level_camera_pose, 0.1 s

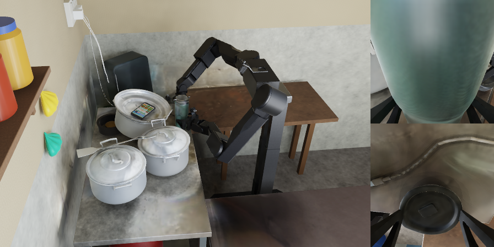R -22 1232 1979, 0 100 0, -23 0 97, 79. L -20 1209 1827, -77 4 64, 64 -1 77, 80. Camera 1268, 0 56 83, 100 0 0
R494808745500600500477500597079 L495802707423504564564499577080

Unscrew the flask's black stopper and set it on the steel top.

R493810745499600500477500597060 L495802707423504564564499577060
